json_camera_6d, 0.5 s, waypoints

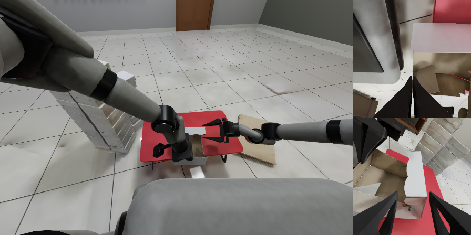R 125 62 545, -95 9 29, -2 -97 23, 51. L 46 161 500, 35 67 66, -1 -70 71, 1. Base. Camera 542, 0 -70 -71
{"right": {"position": [0.125, 0.062, 0.545], "rotation": [-0.306, -0.217, -0.927, -0.018, -0.972, 0.233], "gripper": 0.051}, "left": {"position": [0.046, 0.161, 0.500], "rotation": [-0.938, 0.253, 0.237, -0.008, -0.699, 0.715], "gripper": 0.001}, "base": [0.000, 0.000, 0.000]}

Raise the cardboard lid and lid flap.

{"right": {"position": [0.122, 0.062, 0.545], "rotation": [-0.305, -0.218, -0.927, -0.015, -0.972, 0.233], "gripper": 0.039}, "left": {"position": [0.044, 0.160, 0.500], "rotation": [-0.937, 0.253, 0.240, -0.006, -0.700, 0.714], "gripper": 0.000}, "base": [0.000, 0.000, 0.000]}
